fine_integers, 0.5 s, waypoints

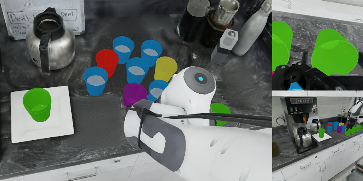R 501 -100 75, 16 2 -99, -14 99 0, 88. Camera 178 164 854, 49 -26 -83, -24 -96 15
50088,-9997,7533,-2024,29692,187,8831

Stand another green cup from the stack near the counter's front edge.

52077,-5104,13341,-2027,29614,212,8829
